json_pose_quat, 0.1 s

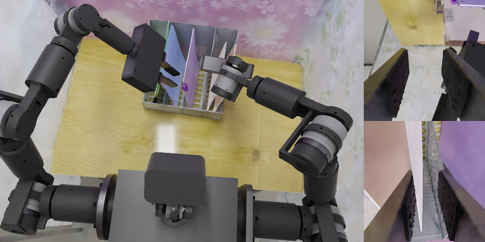R 489 -110 264, 41 5 -91, 9 99 10, 18. L 368 39 420, -7 -62 -78, 100 -8 -3, 28. Camera -12 -12 1239, 30 2 -95, 8 -100 1
{"right": {"position": [0.489, -0.110, 0.264], "rotation": [0.205, 0.052, 0.977, 0.038], "gripper": 0.018}, "left": {"position": [0.368, 0.039, 0.420], "rotation": [0.216, 0.691, 0.641, -0.254], "gripper": 0.028}}

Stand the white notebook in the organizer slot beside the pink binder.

{"right": {"gripper": 0.017}, "left": {"position": [0.371, 0.039, 0.421], "rotation": [0.215, 0.690, 0.642, -0.256], "gripper": 0.029}}
